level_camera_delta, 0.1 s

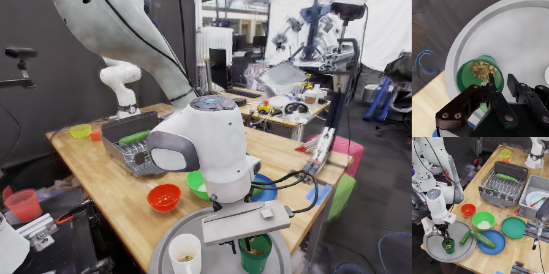R 57 426 313, 16 99 1, -98 16 -9, 28. Camera 502, -2 43 90, 100 5 0

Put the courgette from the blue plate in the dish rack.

R499498500500500500499
